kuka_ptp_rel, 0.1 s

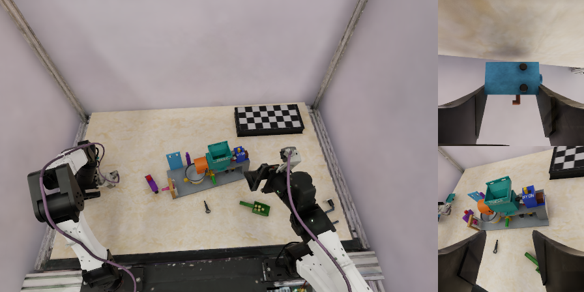R joints 17 35 31 -9 -7 23, 262 -191 243, 88 41 -24, 28 -86 -42, 74. L joints 15 115 77 -55 -29 84, 311 505 59, -18 45 -87, -94 -34 1, 76. Camera -131 -43 983, 56 -3 -83, -6 -100 0

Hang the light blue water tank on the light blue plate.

R: PTP_REL {A1 3.31, A2 0.27, A3 -0.35, A4 1.53, A5 1.51, A6 1.54}
R: GRIP(74.0)
L: PTP_REL {A1 0.23, A2 -0.88, A3 0.23, A4 -0.39, A5 0.97, A6 -1.15}
L: GRIP(34.4)
